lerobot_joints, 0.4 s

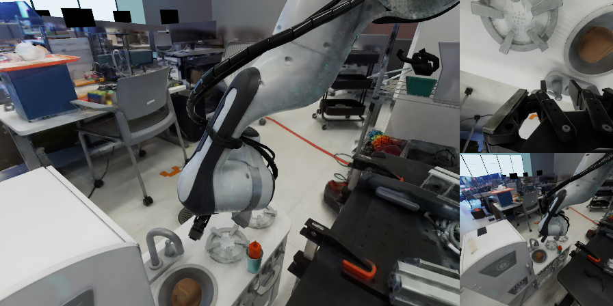R joints 4 79 11 -87 31 185 -55, 654 127 110, 31 17 -93, -47 88 1, 38. Camera 270 427 631, 57 -65 -49, -75 -66 0
{"j1.pos": 3.8, "j2.pos": 78.7, "j3.pos": 11.0, "j4.pos": -86.8, "j5.pos": 31.2, "j6.pos": 185.3, "j7.pos": -55.3, "grip.pos": 44}

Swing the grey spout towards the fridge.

{"j1.pos": 6.9, "j2.pos": 78.8, "j3.pos": 9.1, "j4.pos": -81.2, "j5.pos": 30.1, "j6.pos": 184.3, "j7.pos": -55.7, "grip.pos": 44}
